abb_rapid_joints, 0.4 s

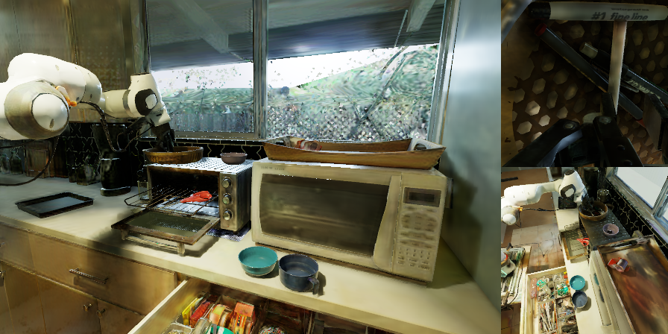R joints 17 34 1 -61 -3 123 92, 804 247 298, 44 12 -89, 86 25 45, 27. Camera 37 -594 433, 86 48 -18, 49 -87 0
MoveAbsJ [16.8,33.6,1.0,-60.5,-2.8,122.6,91.6], vmax, fine, tool0;
g_MoveTo 26.7;

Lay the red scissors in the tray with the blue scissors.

MoveAbsJ [16.7,33.2,1.1,-61.2,-2.6,122.7,91.3], vmax, fine, tool0;
g_MoveTo 26.0;
